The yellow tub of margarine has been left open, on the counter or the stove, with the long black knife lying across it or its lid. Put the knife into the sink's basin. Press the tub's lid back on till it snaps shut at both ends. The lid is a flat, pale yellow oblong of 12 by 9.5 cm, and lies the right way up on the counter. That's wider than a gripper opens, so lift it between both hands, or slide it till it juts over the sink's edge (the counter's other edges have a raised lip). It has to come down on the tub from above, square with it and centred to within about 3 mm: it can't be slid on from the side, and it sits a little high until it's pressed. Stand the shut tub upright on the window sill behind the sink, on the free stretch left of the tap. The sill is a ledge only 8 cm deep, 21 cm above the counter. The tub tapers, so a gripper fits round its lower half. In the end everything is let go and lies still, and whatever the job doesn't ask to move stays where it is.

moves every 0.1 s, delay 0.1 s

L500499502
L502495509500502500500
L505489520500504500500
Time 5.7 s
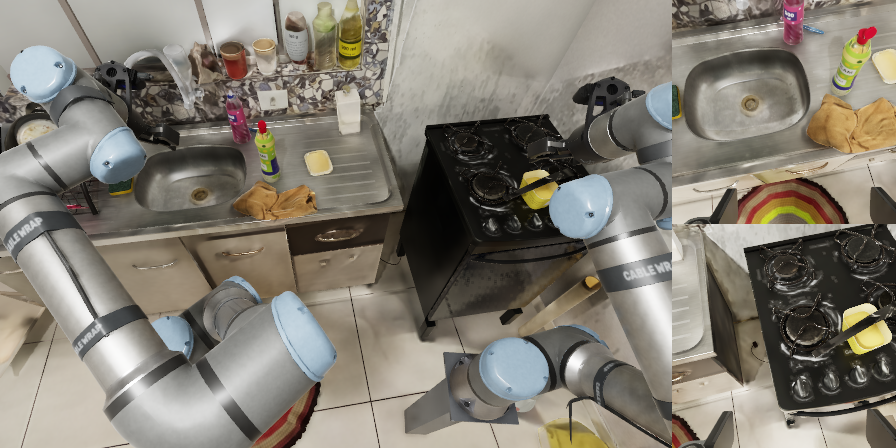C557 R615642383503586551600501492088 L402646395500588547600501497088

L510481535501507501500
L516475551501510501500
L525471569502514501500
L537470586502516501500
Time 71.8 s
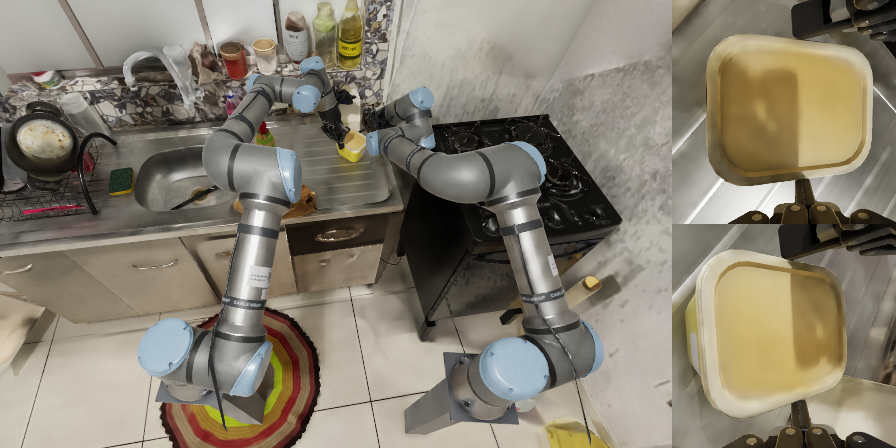C557 R526741517445575536445434552001 L508741493532593483571464440000

R495502497 L501501502
R495501497 L501501502
R495501497 L501501502
R495501497 L501501502
R495501497 L501501502
R495501497 L501501502
R498500500 L498499499
R501499503 L495498496
R502498504 L494497495
R502490504499499501540 L495487495500500500540
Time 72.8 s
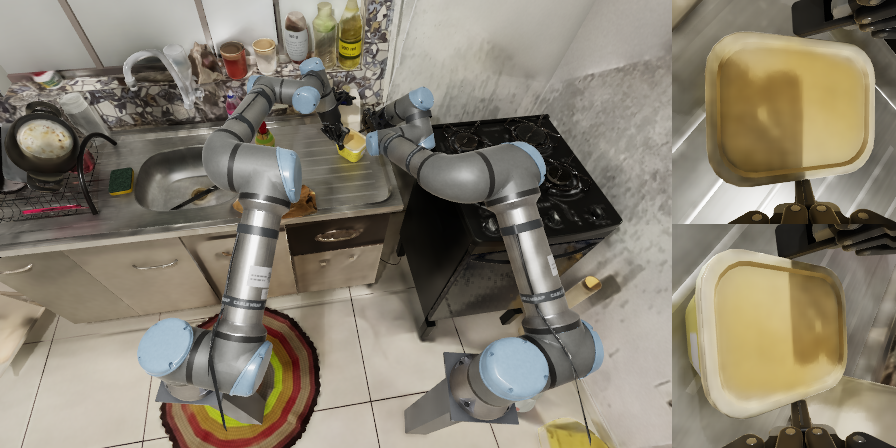C557 R526741517445575536445435552001 L508742493532593483571464440000

R504482504500499500540 L495478497500500501540
R504475503500499500540 L497471499500500501540
R503470502500500500540 L497467500500500501540
R503472502500500500540 L498471501500500500540
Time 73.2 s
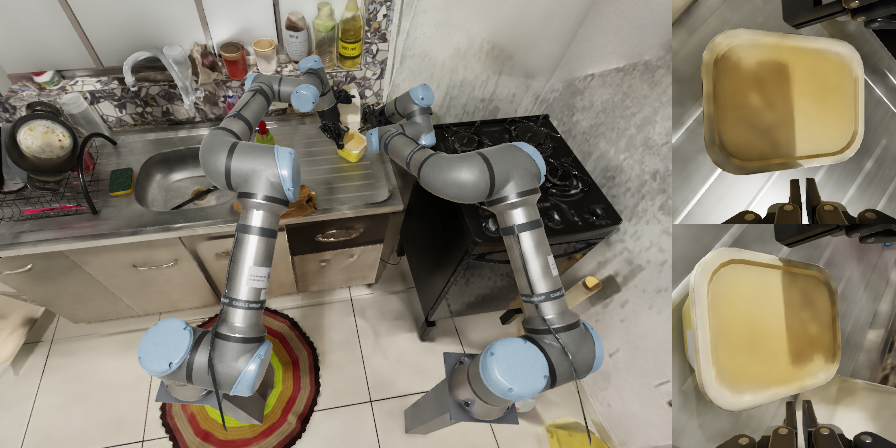C557 R526739517444575535445435552015 L507738492532593483571464440014

R502479502500500500540 L499479501500500500540
R502486501501500500540 L499486501500500500540
R502491501501500500540 L499491501501500500540
R502494501501500500540 L499494501501500500540
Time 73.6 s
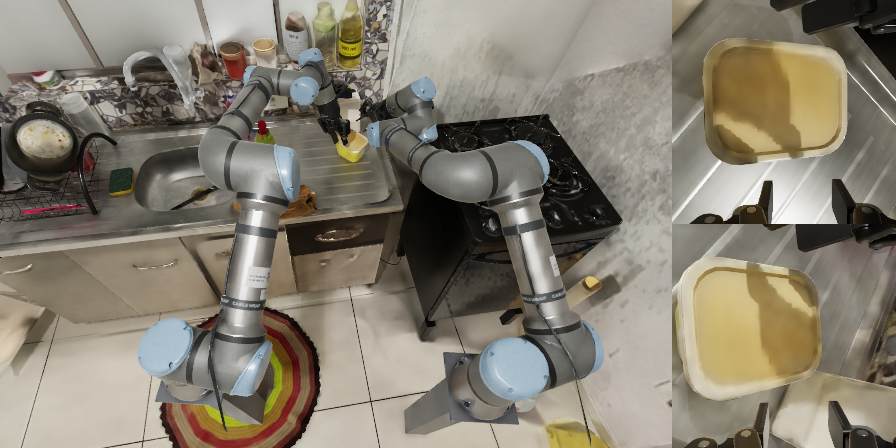C557 R526734517444575535445435552054 L507733492532593482571464440053

R502495501501500500534 L499495501501500500534
R502497501500500500520 L499497501501500500520
R502498501500500500510 L499498500500500500510
R502499500500500500506 L499499500500499500506
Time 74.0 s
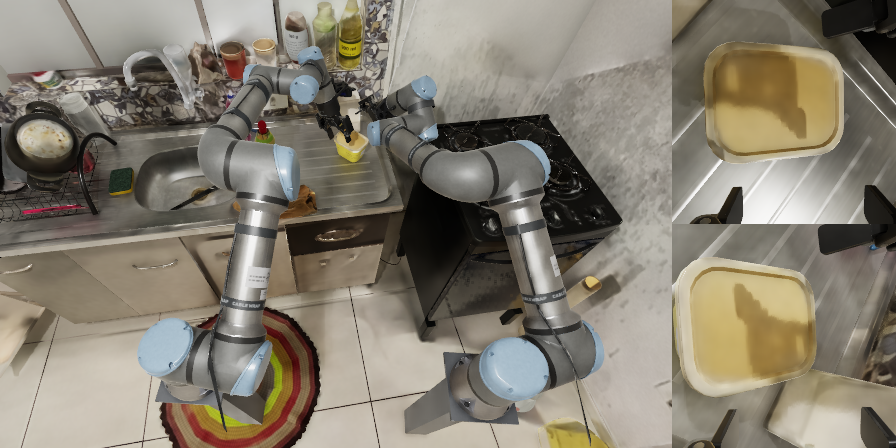C557 R527733518444575535445435552085 L507732492532593483571465439085

hold
hold
hold
hold
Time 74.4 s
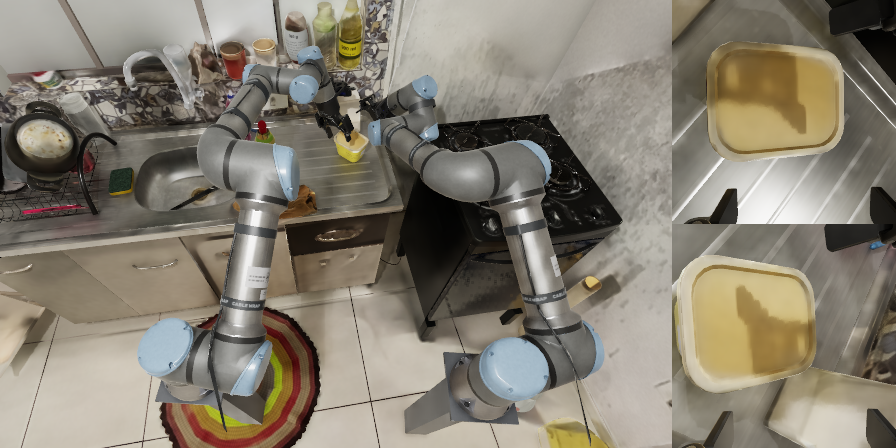C557 R527733518444575535445435552088 L507732492532593483572465440088

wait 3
R506498499
R527489495497501497500
R557476486494503495500
R592460473490504491500
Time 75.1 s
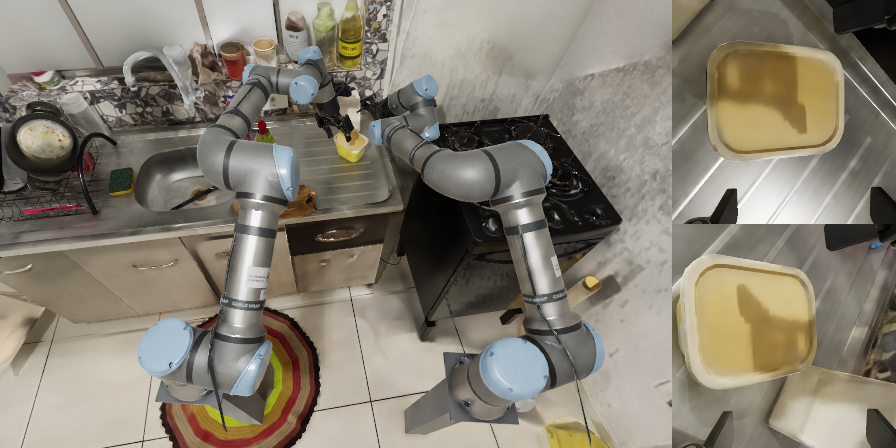C557 R530731517445576534444436553088 L507732492532593483572465440088

R624446456486505489500
R605454460488504491500
R619447443486504490500
R587461454490503493500
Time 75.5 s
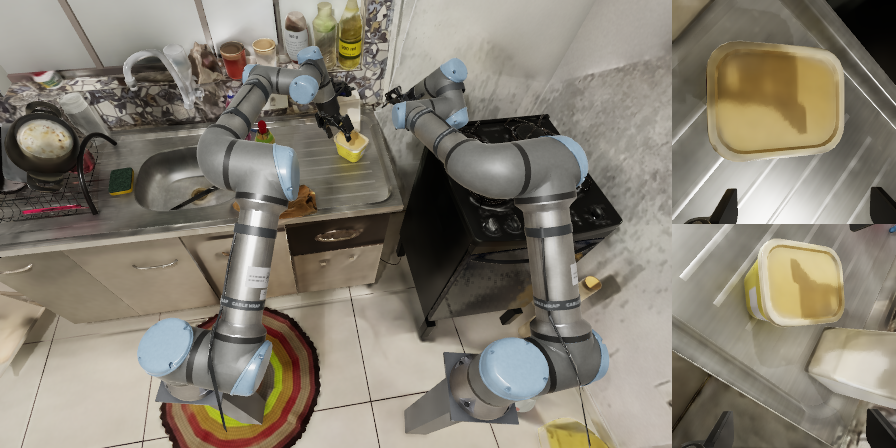C557 R556720510453583529441446561088 L507732492532593483572465440088

R602453434487503492500
R613447415484503492500
R592456427487502493500
R596452412485502494500
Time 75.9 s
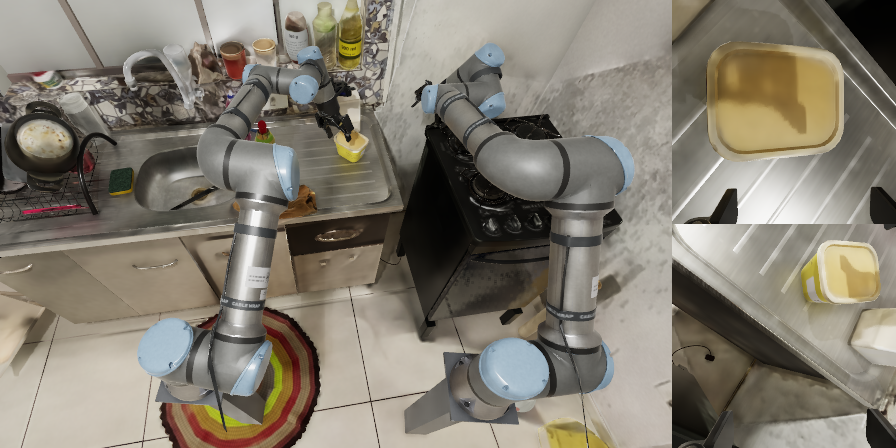C557 R582708495459589520440457567088 L507732492532593483572465440088

R568466434489501496500
R568465425488501496500
R562467425489501497500
R552472433490501497500
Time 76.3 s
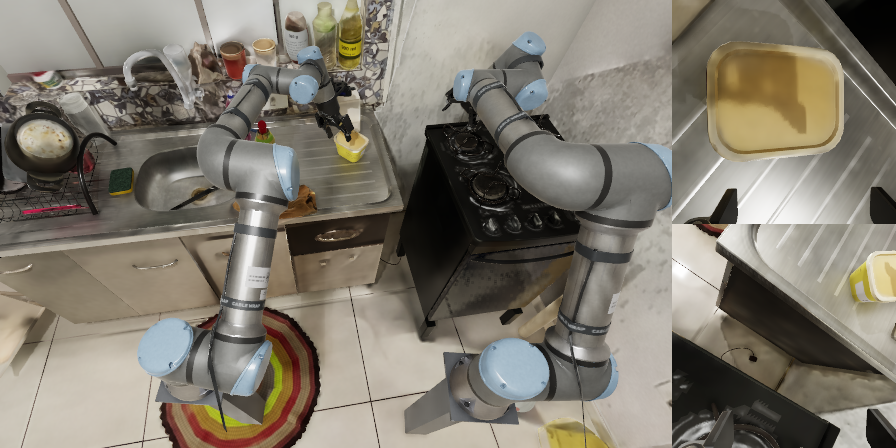C557 R598700480463592513439465571088 L507732492532593483572465440088

R537480451493501498500
R523488469496501499500
R512494483
R506497491
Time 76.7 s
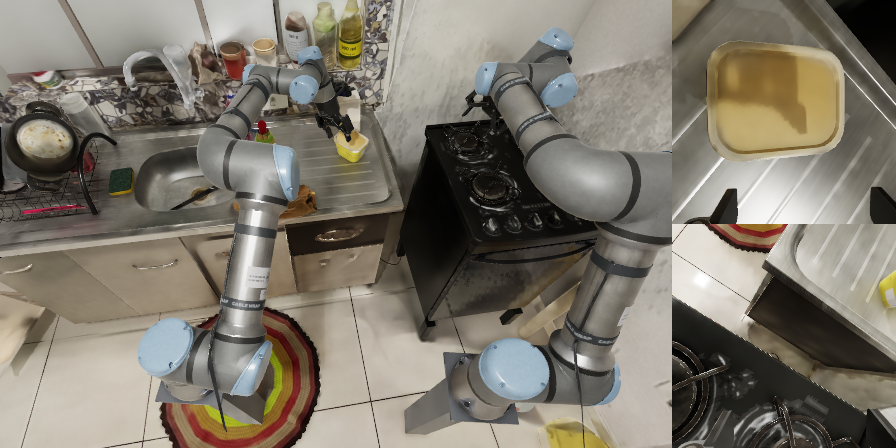C557 R609694467465593507439471574088 L507732492532593483572465440088

R503499495
R502499497
hold
hold
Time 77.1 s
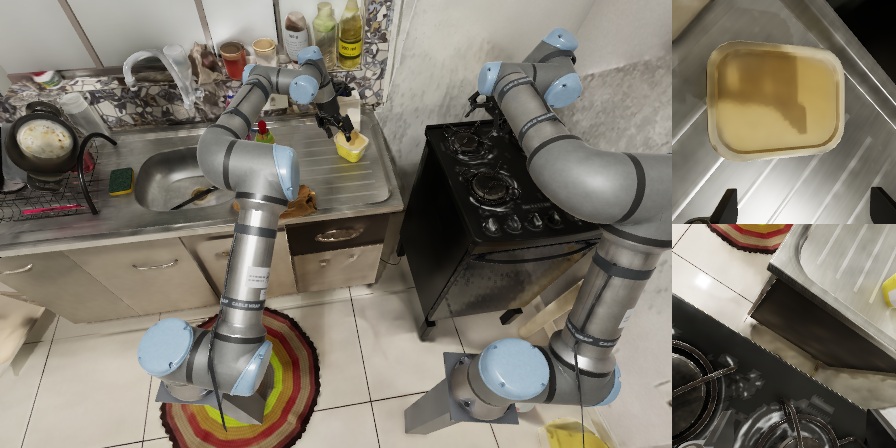C557 R610694466465593507439471574088 L507732492532593483572465440088

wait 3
L501501500
L502503498500498503500
L504506496499495506500
L506509494499492511500
L508512491499488515500
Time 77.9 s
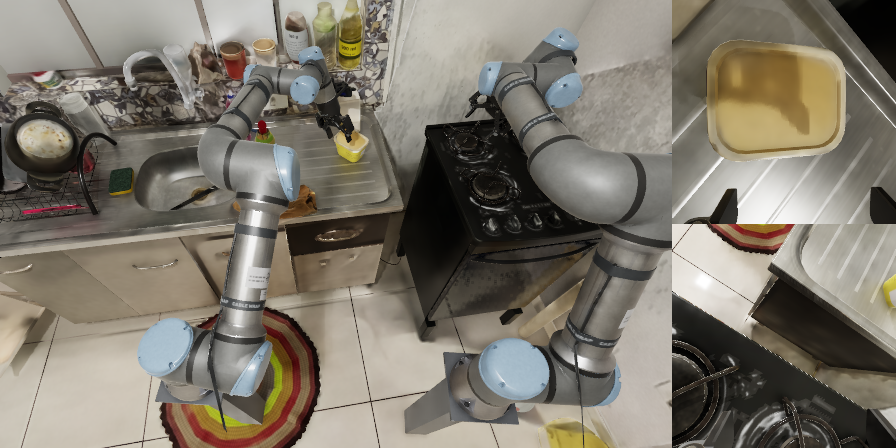C557 R610694466465593507439472574088 L507733492530594483573466441088

L510513489500484520500
L512513488502480523500
L514512488505476525500
L515511488507473527500
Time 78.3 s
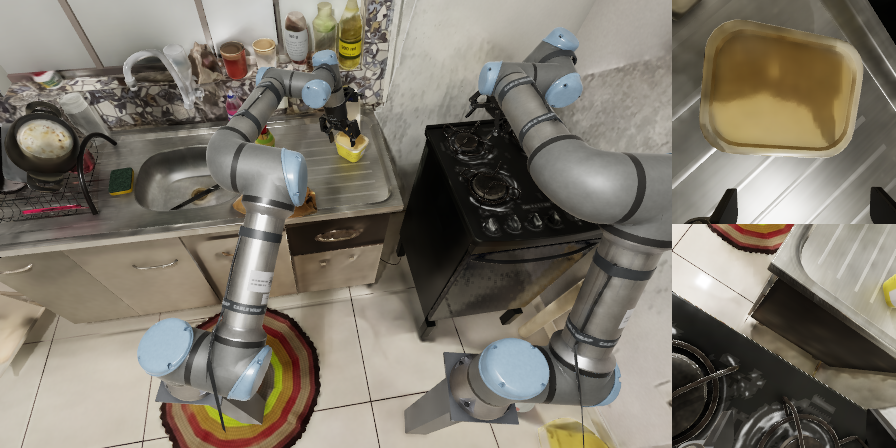C557 R610694466465593507439471574088 L509736489518597485584477451088

L516508488511471527500
L517506488514469527500
L518502489517469526500
L519498490520468525500
